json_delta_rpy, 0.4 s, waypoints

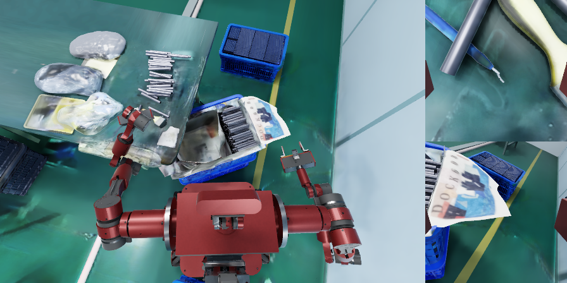R 382 -413 -20, 93 2 -38, 14 -95 28, 92. L 535 424 68, 34 15 -93, 26 -96 -6, 92. Camera 1 35 1124, 35 0 -94, -3 -100 -1

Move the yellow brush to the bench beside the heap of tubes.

{"right": {"position": {"x": -1.9, "y": -1.2, "z": -2.0}}, "left": {"position": {"x": 34.6, "y": 5.9, "z": -3.1}, "rotation": {"roll": 0.9, "pitch": -3.1, "yaw": 11.4}}}
